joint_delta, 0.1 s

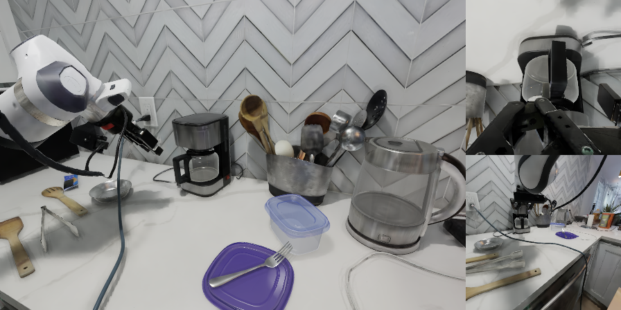R joints -11 -3 22 -126 -33 158 46, 648 112 188, 61 -11 -78, 14 99 -3, 54. Camera 245 -421 405, 78 51 -36, 53 -85 -3

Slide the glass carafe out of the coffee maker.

R494530501529463496553499
